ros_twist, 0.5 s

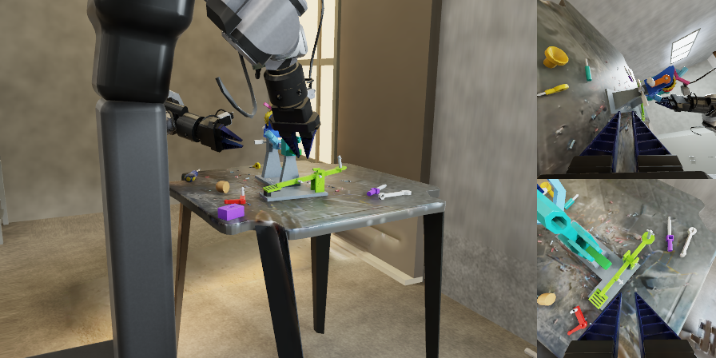R 336 -116 121, 41 33 -85, 63 -78 1, 23. L 309 263 101, 64 -75 -18, -25 -42 87, 21. Camera -218 -1180 325, 39 90 -22, 92 -40 0

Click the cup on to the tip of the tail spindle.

right_twist: {linear: {x: 0.060, y: -0.085, z: -0.013}, angular: {x: 0.01, y: 0.03, z: -0.02}}
right_gripper: {position: 0.029}
left_twist: {linear: {x: 0.017, y: 0.040, z: -0.014}, angular: {x: 0.28, y: -0.17, z: 0.00}}
left_gripper: {position: 0.026}
